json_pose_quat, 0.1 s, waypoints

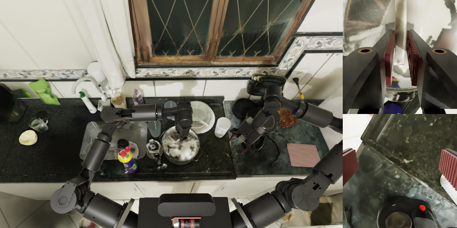R 297 -302 242, -10 14 -99, 82 58 0, 84. L 373 -9 191, 0 1 -100, -90 -44 0, 12. Camera -86 34 1227, 52 1 -86, 0 -100 -1
{"right": {"position": [0.297, -0.302, 0.242], "rotation": [0.074, -0.457, -0.885, -0.040], "gripper": 0.084}, "left": {"position": [0.373, -0.009, 0.191], "rotation": [0.004, -0.847, 0.531, 0.002], "gripper": 0.012}}

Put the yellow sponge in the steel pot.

{"right": {"position": [0.297, -0.301, 0.242], "rotation": [0.080, -0.453, -0.887, -0.037], "gripper": 0.086}, "left": {"position": [0.373, -0.008, 0.182], "rotation": [0.006, -0.846, 0.533, 0.001], "gripper": 0.000}}
